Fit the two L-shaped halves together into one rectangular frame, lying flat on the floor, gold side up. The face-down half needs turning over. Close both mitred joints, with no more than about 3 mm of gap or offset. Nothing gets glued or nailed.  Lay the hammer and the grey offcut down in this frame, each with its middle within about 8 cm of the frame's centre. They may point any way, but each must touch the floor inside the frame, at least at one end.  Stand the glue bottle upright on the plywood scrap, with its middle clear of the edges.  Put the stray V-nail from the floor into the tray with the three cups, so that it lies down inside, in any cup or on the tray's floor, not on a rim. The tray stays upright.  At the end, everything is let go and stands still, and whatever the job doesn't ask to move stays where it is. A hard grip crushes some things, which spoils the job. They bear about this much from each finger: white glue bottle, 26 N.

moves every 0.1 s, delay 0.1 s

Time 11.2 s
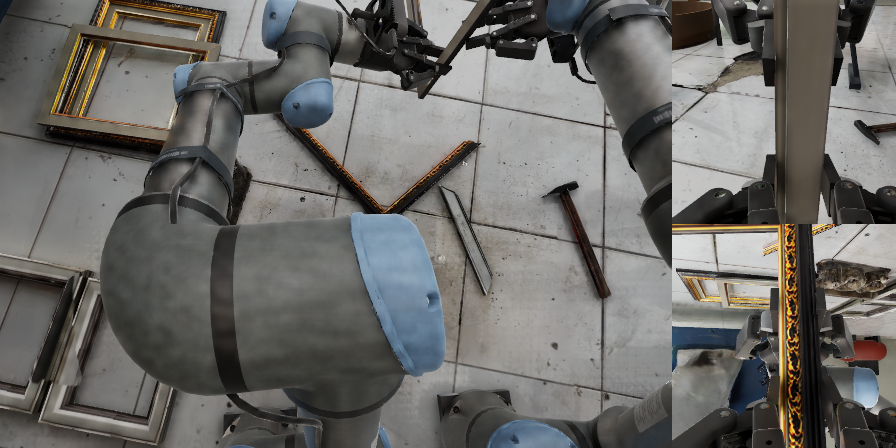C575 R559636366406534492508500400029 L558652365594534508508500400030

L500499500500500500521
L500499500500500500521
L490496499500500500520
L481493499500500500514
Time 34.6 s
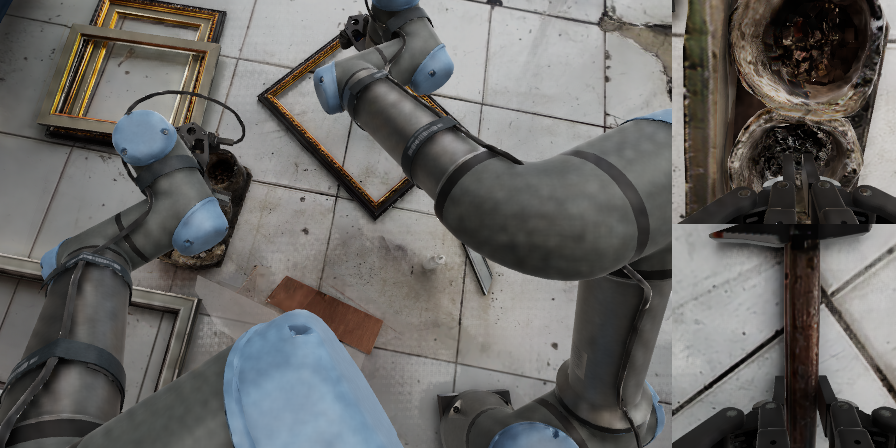C575 R531707379500600500574500567023 L443700309500600501599500485007

R500501500500500500518 L500500500499500500515
R500491500500500500518 L500491501499500500515
R500481500500500500510 L500482501500500500505
R502462500 L503463501500501500500
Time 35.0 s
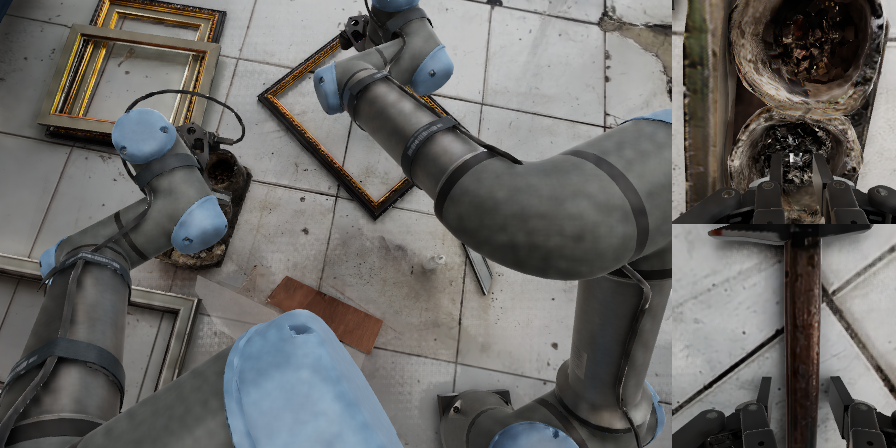C575 R531707379501600499574500568041 L443698309500600500599500486022

R504449500 L506451499500502500500
R522444493 L527455495500509500500
R539448485 L545469490500515500500
R556457478 L565485486500521500500
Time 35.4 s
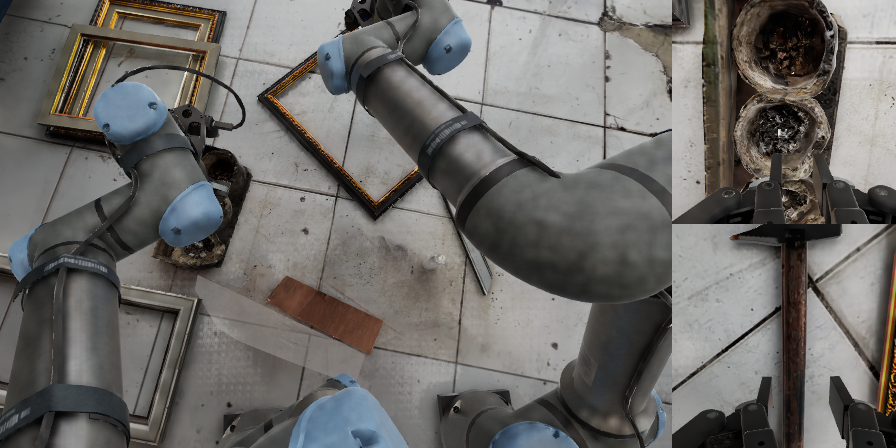C575 R535691377501600499573500568041 L448684308500600500598500480022

R561462476 L570490484500522500500
R564466476 L575495483500523500500
R563466476 L574495483500523500500
R563466476 L574495483500523500500
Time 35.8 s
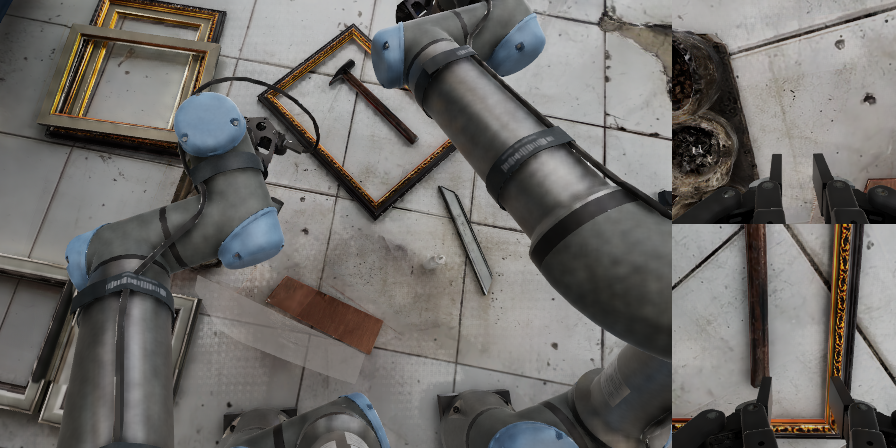C575 R557678369500600499573500568041 L472680302500600500589500454022

R563466475 L574494483500523500500
R563466475 L574495482500523500500
R563467475 L574495482500523500500
R558470477 L574495482500523500500
